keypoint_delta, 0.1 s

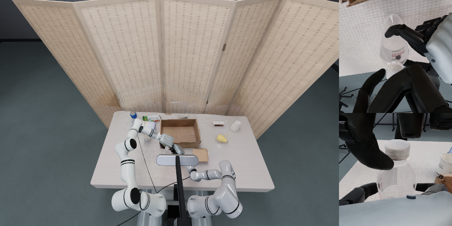R -32 1096 462, -95 31 -6, -7 0 100, 55, tips -1 97 123, -13 139 143, -18 80 87, -32 84 75, -49 86 65. L -33 1034 462, -10 91 -40, 97 0 -25, 34, tips 17 94 120, 41 123 143, 31 82 79, 47 86 69, 60 82 57. Camera 1229, -1 78 62, 100 1 0

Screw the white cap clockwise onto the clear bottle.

R502500502499500507501500493t500499501i500500500 L489497503526500506509500487t500500500i500500500
